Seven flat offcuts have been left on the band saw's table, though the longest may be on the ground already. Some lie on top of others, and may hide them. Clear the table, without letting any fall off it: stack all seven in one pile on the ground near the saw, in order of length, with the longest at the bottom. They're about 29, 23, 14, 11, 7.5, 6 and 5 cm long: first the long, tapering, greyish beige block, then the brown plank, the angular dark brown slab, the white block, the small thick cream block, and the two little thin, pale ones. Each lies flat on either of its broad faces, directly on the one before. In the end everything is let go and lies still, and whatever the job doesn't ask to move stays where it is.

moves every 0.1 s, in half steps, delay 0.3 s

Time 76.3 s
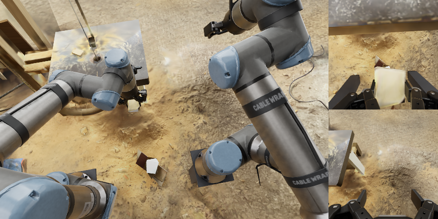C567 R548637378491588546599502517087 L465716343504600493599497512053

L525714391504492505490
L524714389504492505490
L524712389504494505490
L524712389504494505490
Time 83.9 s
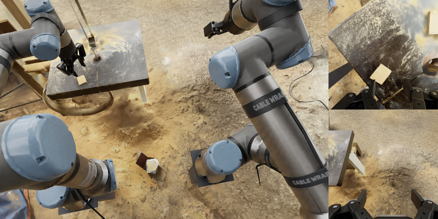C567 R548637378491588546599502517087 L404690381502600494545504589057

L441528676
L460522626
L474514581
L486508545
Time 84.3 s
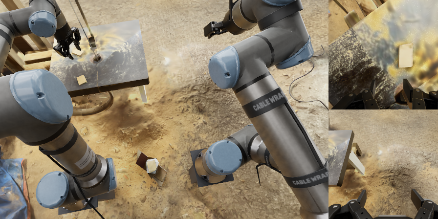C567 R548637378491588546599502517087 L395694406502600494544504590057

L494504522
L497502510
L500500504
hold
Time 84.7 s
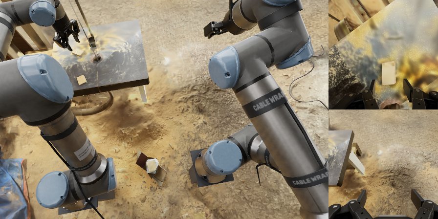C567 R548637378491588546599502517087 L391696418502600494544504590057

hold
hold
hold
hold
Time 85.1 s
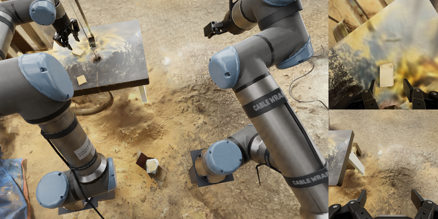C567 R548637378491588546599502517087 L391696420502600494544504589057

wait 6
L497518499
L498534494501498502500
L497548493
L497556493
L498554494
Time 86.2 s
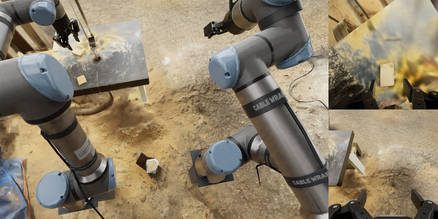C567 R548637378491588546599502517087 L391696419502600495545504589057

L499552496
L499538496
L499528498
L499518498
